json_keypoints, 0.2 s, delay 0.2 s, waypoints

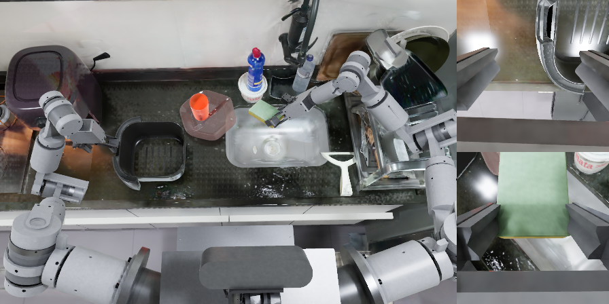R 504 -132 216, 14 44 -89, 73 -65 -21, 62. L 392 468 205, -1 -1 -100, -1 -100 1, 74. Camera -14 37 1298, 34 0 -94, -1 -100 0
{"right": {"points": [486.9, -184.8, 322.3, 473.9, -105.2, 224.4, 533.6, -159.0, 207.2]}, "left": {"points": [392.5, 468.9, 325.0, 391.4, 420.6, 205.5, 392.3, 514.5, 204.5]}}

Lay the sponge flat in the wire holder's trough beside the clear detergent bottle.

{"right": {"points": [493.6, -203.4, 338.1, 490.3, -125.8, 239.4, 540.6, -178.7, 224.2]}, "left": {"points": [392.4, 468.9, 324.6, 390.9, 420.9, 205.0, 392.0, 514.8, 204.2]}}
